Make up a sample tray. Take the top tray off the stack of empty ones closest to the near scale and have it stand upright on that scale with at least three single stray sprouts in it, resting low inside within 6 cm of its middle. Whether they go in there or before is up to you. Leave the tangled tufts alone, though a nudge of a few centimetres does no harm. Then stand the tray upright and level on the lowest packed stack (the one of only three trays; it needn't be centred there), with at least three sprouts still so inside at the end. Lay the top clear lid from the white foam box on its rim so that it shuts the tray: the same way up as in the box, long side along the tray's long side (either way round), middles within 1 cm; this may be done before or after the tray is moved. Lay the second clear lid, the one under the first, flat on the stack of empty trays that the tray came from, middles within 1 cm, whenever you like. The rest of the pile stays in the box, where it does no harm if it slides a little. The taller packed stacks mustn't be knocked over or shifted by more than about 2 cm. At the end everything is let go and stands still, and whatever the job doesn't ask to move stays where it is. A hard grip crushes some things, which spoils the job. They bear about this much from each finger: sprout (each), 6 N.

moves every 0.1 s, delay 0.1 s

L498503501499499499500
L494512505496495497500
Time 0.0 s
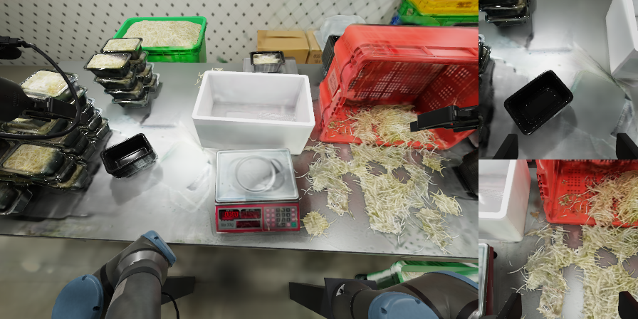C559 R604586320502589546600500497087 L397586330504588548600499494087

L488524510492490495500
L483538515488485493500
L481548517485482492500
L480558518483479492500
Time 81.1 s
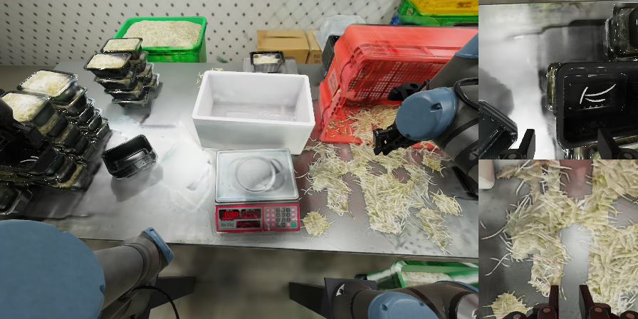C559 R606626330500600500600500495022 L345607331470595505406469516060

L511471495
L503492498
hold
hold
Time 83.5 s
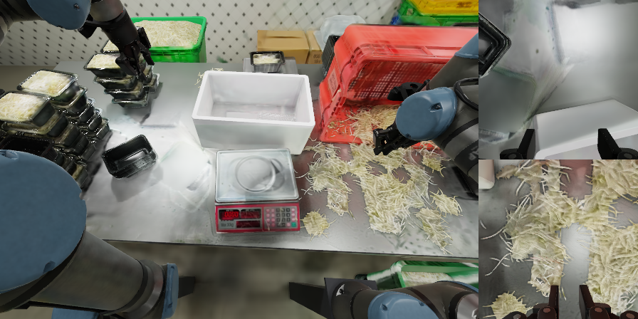C559 R606626330500600500600500495022 L433598395508598517536481591060

L621517519502548496500
L621518510502547496500
L618520501502545496500
L613521494502542496500
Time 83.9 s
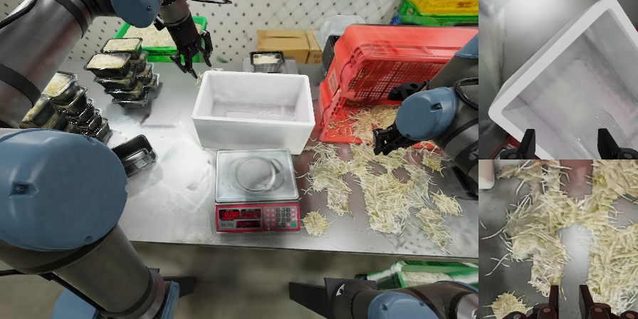C559 R606626330500600500600500495022 L476605400522597511580476555060

L607521487502539496500
L600520482502536496500
L590519479502533496500
L579518478502529496500
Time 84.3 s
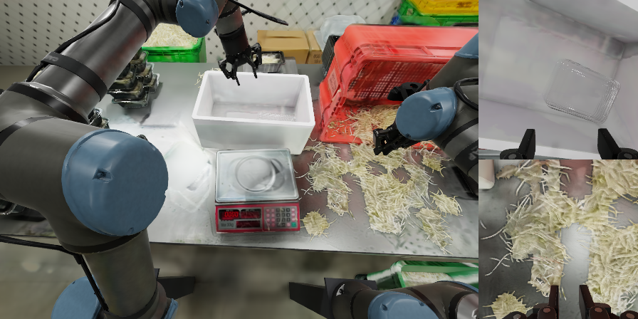C559 R606626330500600500600500495022 L509611395529596503594471518060

L566516478502524496500
L553513480501519497500
L539509485501514497500
L524506491500509498500
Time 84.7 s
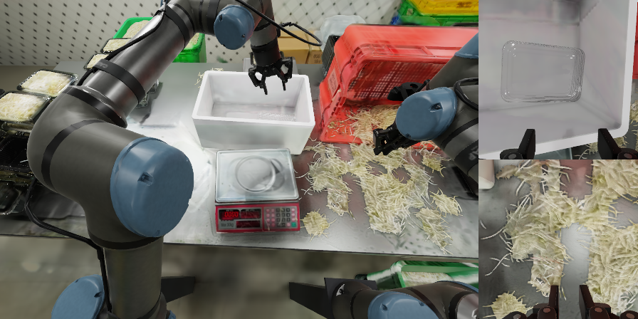C559 R606626330500600500600500495022 L531616388533594496594467489060

L511503495500504499500
L504502499
hold
hold
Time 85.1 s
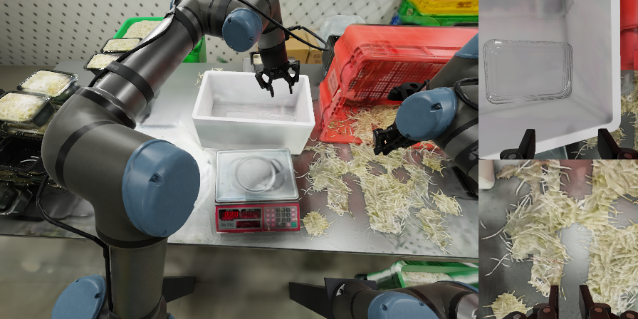C559 R606626330500600500600500495022 L536617386534594494593466484060

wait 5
L496515507499501498500
L486553524497505494500
L470598541495509487500
L456625546495511482500
L452618536496509481500
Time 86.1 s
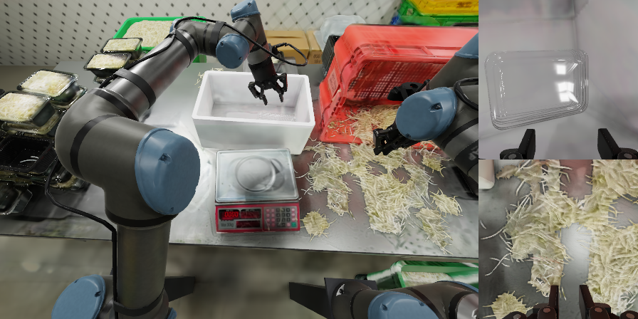C559 R606626330500600500600500495022 L529639396542590488587456479060

L463584521498505486500
L481540508499502493500
L495511502
hold
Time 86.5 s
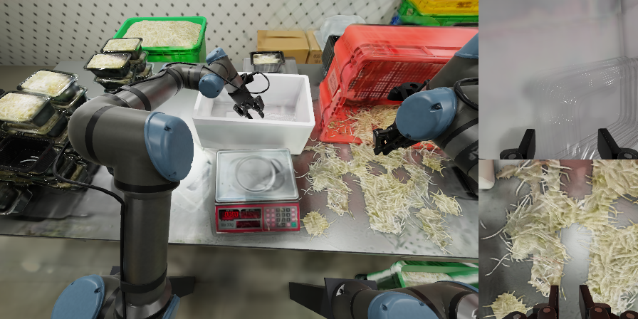C559 R606626330500600500600500495022 L518666403554582482578443475060

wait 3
L502502499
L504503499
L505504498
L505504497
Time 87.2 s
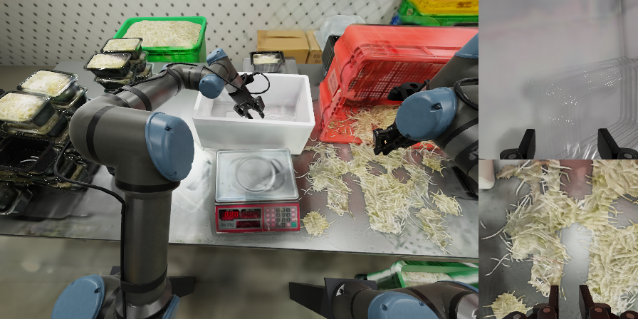C559 R606626330500600500600500495022 L519666403555582482578443475060

L504503498
L504503498
L504503498
L504503498
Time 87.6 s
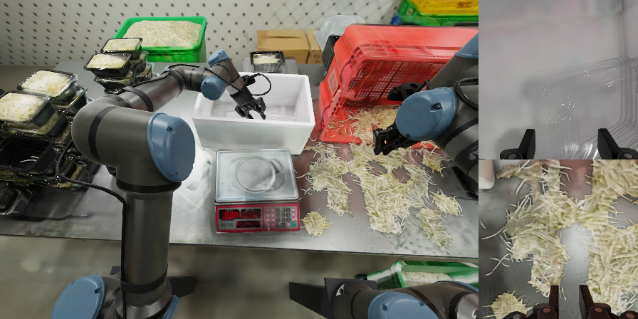C559 R606626330500600500600500495022 L520667402555582482578443475060

L504503498
L504503499
L503503499
L503502499
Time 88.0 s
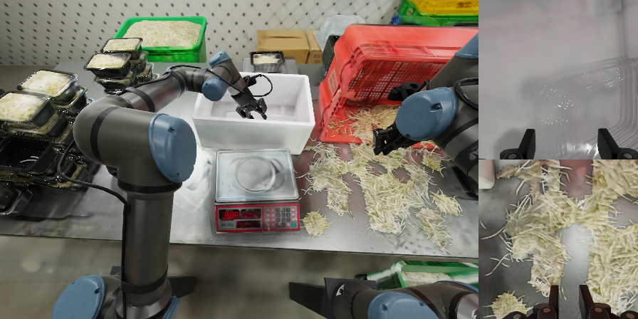C559 R606626330500600500600500495022 L521668402555582482578443475060

L503501499
L503502498
L502503499
L501503499
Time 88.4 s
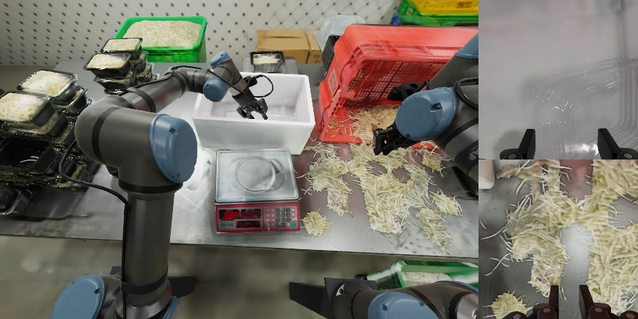C559 R606626330500600500600500495022 L522668402555582482578443475060

L500504499
L500503499
L500504499
L501504500
